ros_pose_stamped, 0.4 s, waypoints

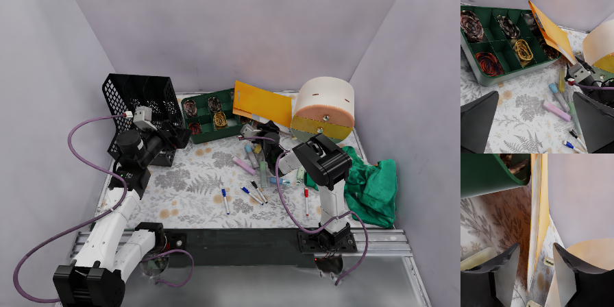R 480 -127 75, 98 14 -14, 18 -40 90, 40. L 320 211 254, 90 -40 -16, -28 -82 49, 90. Camera -129 24 849, 52 2 -86, 0 -100 -2
right_pose: {position: {x: 0.4796, y: -0.1274, z: 0.0751}, orientation: {x: 0.605, y: 0.451, z: 0.577, w: 0.312}}
right_gripper: {position: 0.0402}
left_pose: {position: {x: 0.3199, y: 0.2108, z: 0.2539}, orientation: {x: 0.759, y: 0.040, z: 0.579, w: 0.295}}
left_gripper: {position: 0.0900}

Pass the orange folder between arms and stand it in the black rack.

right_pose: {position: {x: 0.5432, y: -0.1222, z: 0.0612}, orientation: {x: 0.605, y: 0.442, z: 0.579, w: 0.322}}
right_gripper: {position: 0.0404}
left_pose: {position: {x: 0.3199, y: 0.2108, z: 0.2540}, orientation: {x: 0.759, y: 0.039, z: 0.579, w: 0.295}}
